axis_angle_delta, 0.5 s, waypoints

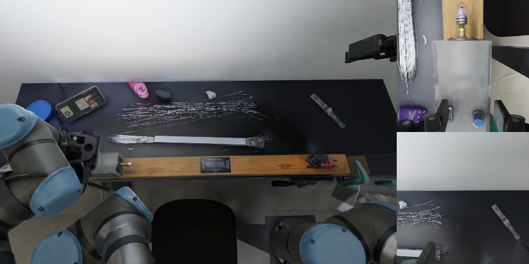R 376 -361 414, 46 -1 -89, 0 -100 1, 88. L 231 314 133, 0 0 -100, -100 2 0, 54. Camera 75 -2 775, 37 -2 -93, -2 -100 1

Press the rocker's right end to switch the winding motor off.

left position: 0.1 -0.2 -0.6; rotation: 0.01 -0.02 1.00 0.6; gripper: 5.4
